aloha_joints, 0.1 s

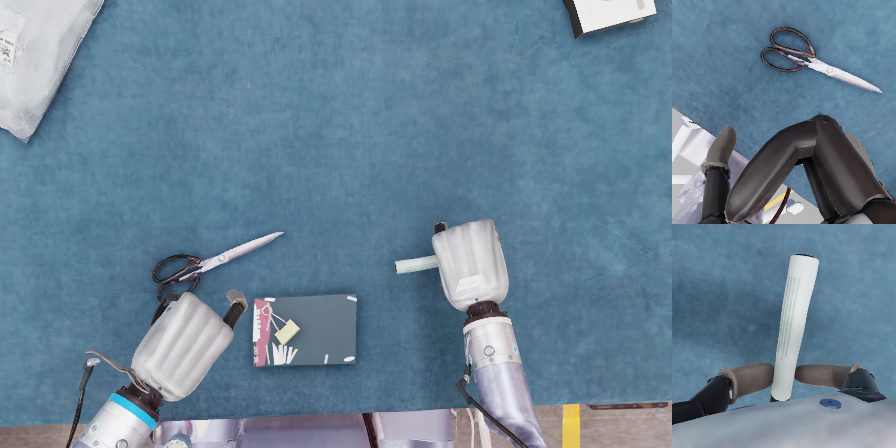R joints 61 -83 -3 -104 -22 73 -57, 413 -216 55, -1 -1 -100, 95 31 -1, 16, tips -6 102 114, -20 122 139, -22 84 85, -39 81 76, -54 84 60. L joints -58 -69 5 -129 46 66 71, 329 131 126, 0 1 -100, 70 -71 -1, 99, tips 9 76 143, 17 166 139, 26 84 89, 39 86 72, 55 87 60. Camera 442 -9 946, 2 -5 -100, -1 -100 5
[-1.015, -1.196, 0.088, -2.247, 0.796, 1.148, 1.240, 0.94, 0.009, 0.076, 0.143, 0.017, 0.166, 0.139, 0.026, 0.084, 0.089, 0.039, 0.086, 0.072, 0.055, 0.087, 0.060, 1.060, -1.454, -0.052, -1.815, -0.386, 1.273, -0.998, 0.15, -0.006, 0.102, 0.114, -0.020, 0.122, 0.139, -0.022, 0.084, 0.085, -0.039, 0.081, 0.076, -0.054, 0.084, 0.060]

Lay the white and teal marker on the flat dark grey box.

[-1.015, -1.196, 0.088, -2.247, 0.796, 1.148, 1.240, 0.99, 0.009, 0.076, 0.142, 0.017, 0.165, 0.139, 0.026, 0.084, 0.089, 0.039, 0.086, 0.072, 0.055, 0.087, 0.060, 1.081, -1.486, -0.068, -1.877, -0.426, 1.314, -1.039, 0.00, -0.006, 0.102, 0.114, -0.020, 0.122, 0.139, -0.022, 0.084, 0.085, -0.039, 0.081, 0.076, -0.054, 0.084, 0.060]
